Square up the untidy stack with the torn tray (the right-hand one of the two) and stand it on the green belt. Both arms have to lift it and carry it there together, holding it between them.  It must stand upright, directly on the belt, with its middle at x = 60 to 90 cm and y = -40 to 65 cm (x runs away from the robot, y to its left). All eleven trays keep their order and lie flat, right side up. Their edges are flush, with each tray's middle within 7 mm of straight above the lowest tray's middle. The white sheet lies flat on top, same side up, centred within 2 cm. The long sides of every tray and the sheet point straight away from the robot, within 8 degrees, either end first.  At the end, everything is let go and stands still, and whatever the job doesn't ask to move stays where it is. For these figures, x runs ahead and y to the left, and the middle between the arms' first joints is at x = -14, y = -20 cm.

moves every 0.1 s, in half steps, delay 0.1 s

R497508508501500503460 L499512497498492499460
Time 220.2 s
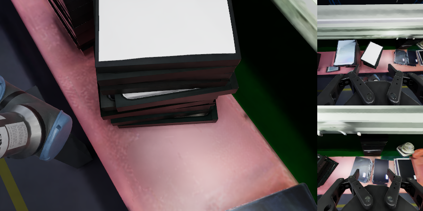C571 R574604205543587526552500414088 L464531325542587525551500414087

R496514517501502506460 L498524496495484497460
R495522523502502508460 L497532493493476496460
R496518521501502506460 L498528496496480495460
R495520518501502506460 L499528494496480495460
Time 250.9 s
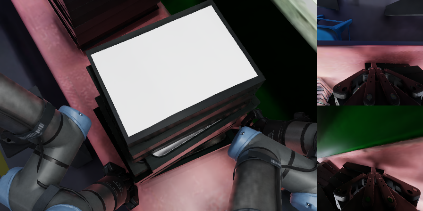C571 R551704300446578530513543410000 L482705267531588536441488580000

R495502492499494502500 L514494485499496497500
R496502491 L515494484500496496500
R497502493 L515496488
R498504492498498503500 L514496490499496497500
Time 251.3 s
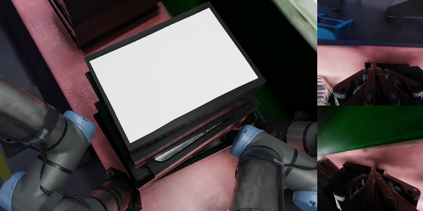C571 R552704299445579528515543411000 L483705265531588536439489578000

R495502492498496503500 L513496491
R495502492 L512494489499496497500
R494504494 L511496490
R495504492499498502500 L512496493499496497500
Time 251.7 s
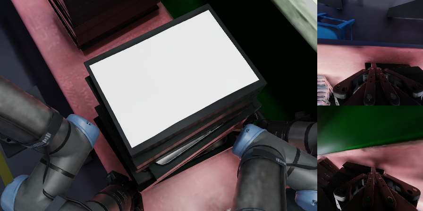C571 R552704298444578527517543411000 L484705263530588536437490577000

R495504492 L510496495
R495504492 L509496494
R496504495 L507498497
R497506498 L506500499
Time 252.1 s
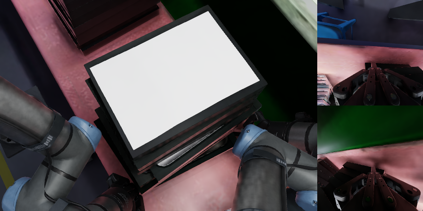C571 R552704297444578527517543411000 L484705261530588536436491576000

R497508498 L504502500
R498508499 L503502499
R498506499 L500502500
R500506500
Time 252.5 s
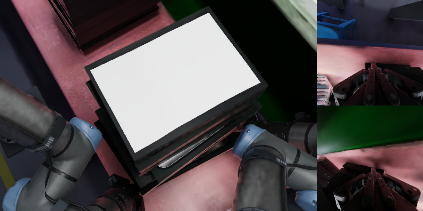C571 R552704297444578527517543411000 L485705261530588536436491576000

R502504501 L498502499
R503504502 L497502498
R504504500 L497504498
R506504502 L494504498
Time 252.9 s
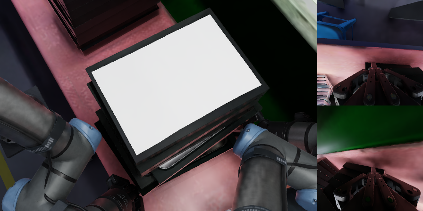C571 R552705298443578526517542411000 L484705261531588536436491576000

R506504502 L494504498
R508504503 L494504498
R504504500 L497502498
R503502499
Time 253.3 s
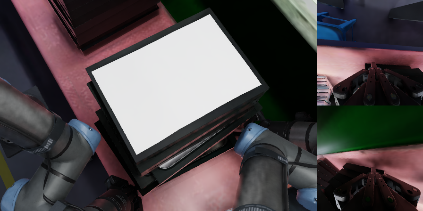C571 R553705298443578526517542411000 L484706261531588536436491576000

hold
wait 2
R510500504 L492498497
R516496508 L484496492
R519490507501504498500 L479488499500502500500
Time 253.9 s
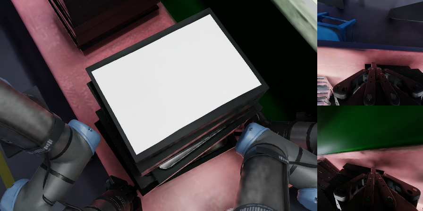C571 R554705298443578526517542411000 L483706260530588536436491576000

R513484501501510498500 L479482508502506501500
R511482498502516497500 L480476516501508503500
R509480496502518497500 L480476516501510503500
R506480494502518497500 L481476514501510503500
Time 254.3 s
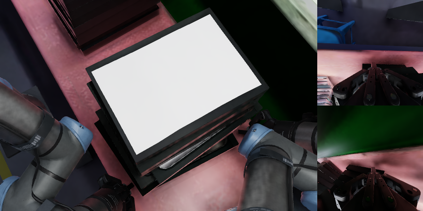C571 R556703299446579530512543410000 L479703261531588536439490578000

R505480492502518497500 L481478514501510503500
R503480492499518497500 L481478514501508503500
R503482492499518497500 L480478516500508504500
R501482491499518497500 L480478516501510503500
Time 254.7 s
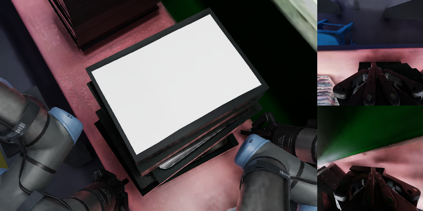C571 R557700297451579537503543410000 L476699264531589534444488582000

R496482491502518497500 L482478517501510503500
R496480491499516497500 L482480517501510503500
R495480492499516497500 L482478517501508506500
R495480492499514497500 L480478516501510506500
